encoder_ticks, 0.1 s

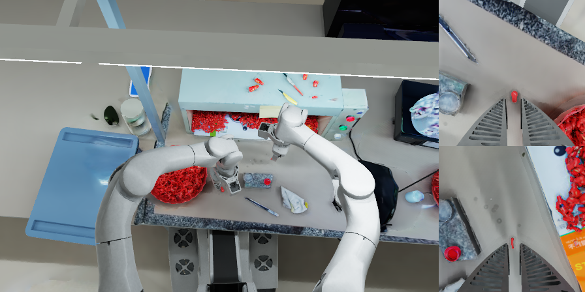R joints -3 -36 -96 -73 21 -63 63, 567 -230 34, -3 1 -100, 89 -46 -4, 19. L joints -18 8 129 -85 -17 -3 -59, 455 -5 34, -3 6 -100, -33 94 6, 25. Camera 73 14 1308, 40 -1 -92, -5 -100 -1
2008,1643,961,1214,2293,1332,2770,19,1845,2143,3510,1083,1860,2011,1375,25

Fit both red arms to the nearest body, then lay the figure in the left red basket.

1999,1634,970,1187,2297,1307,2746,19,1837,2173,3520,1045,1876,2019,1412,25
